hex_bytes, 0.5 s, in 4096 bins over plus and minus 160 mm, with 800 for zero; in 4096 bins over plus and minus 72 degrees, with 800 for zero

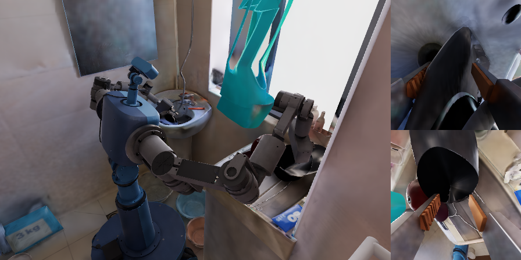R 396 603 709, 23 91 35, -2 36 -93, 38. L -160 938 1571, 77 61 -16, 58 -79 -20, 47. Camera 1640, 0 56 83, 100 0 0

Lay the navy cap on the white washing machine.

80080080080080080073D81D8577BF7D880776FFFF
